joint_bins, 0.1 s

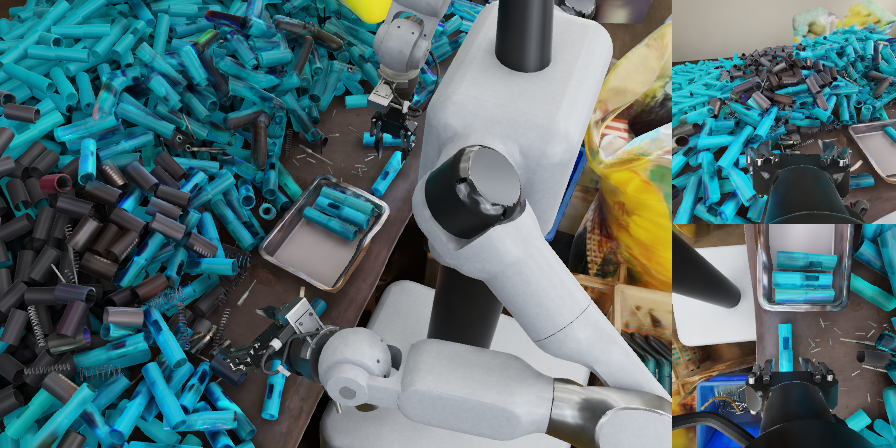R joints -122 -41 46 130 59 -39 -6, 245 -236 51, 0 1 -100, 100 -6 0, 49. L joints 120 -71 -69 -137 -27 29 30, 296 316 156, 78 -23 -58, -28 -96 2, 88. Camera -105 830 1217, 26 -57 -78, -91 -41 0

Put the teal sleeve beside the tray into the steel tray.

125 119 124 125 135 137 136 146 128 128 128 128 128 128 128 255
